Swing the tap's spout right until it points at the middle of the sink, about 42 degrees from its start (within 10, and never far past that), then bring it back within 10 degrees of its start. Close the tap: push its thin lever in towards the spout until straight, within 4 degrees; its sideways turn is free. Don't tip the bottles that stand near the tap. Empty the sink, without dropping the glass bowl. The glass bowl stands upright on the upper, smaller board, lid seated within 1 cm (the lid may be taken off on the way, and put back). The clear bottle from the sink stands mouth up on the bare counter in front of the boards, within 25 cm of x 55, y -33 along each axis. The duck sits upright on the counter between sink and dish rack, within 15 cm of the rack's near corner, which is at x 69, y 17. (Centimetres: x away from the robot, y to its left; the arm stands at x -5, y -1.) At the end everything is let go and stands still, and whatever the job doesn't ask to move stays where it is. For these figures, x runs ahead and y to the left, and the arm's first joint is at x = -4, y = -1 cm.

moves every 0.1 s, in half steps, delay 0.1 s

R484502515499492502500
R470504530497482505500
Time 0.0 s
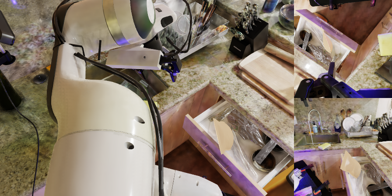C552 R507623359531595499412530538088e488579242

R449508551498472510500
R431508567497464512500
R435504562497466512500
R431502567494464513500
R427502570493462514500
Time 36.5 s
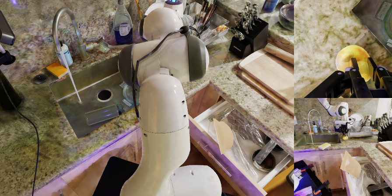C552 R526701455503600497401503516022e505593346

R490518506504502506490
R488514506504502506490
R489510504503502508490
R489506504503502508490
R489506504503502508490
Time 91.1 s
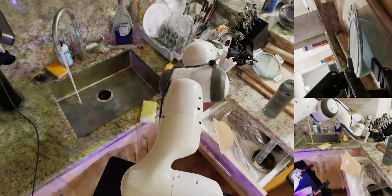C552 R637695456597523491481593530036e531631361

R441486503
R429482506
R426468503501500503507
R429454500503500504507
R433432497503502504515
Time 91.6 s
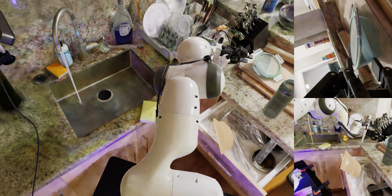C552 R628691458597522492481594529040e527627361

R436416494503502504510
R442418492503502504514
R446426492500502504507
R462456491498502504505
R478482490
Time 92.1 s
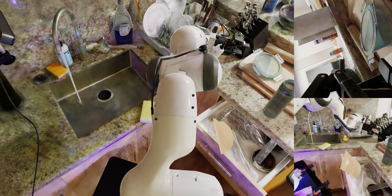C552 R618675459597522492482593531060e521616359

R489502490
R494510493
R495510496
R496506498
R496504500
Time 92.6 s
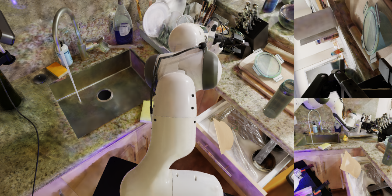C552 R616674458597522492481593530060e520613358

hold
hold
hold
hold
hold
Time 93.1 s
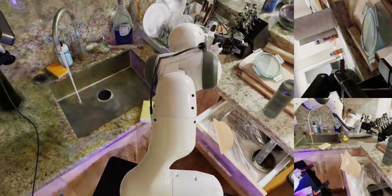C552 R616675458597523491481593530060e520613358

hold
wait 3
R477492492501494507500
R453486482503486512500
R427480472504480520500
R409474464504476524500
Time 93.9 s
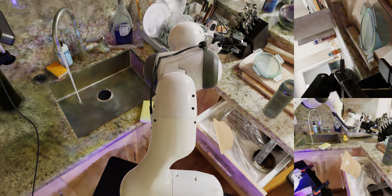C552 R613674458596526493477593530060e519610356

R398472454506474525500
R419480455505478518500
R419486455505478518500
R419490457507476519500
R411492460507474519500
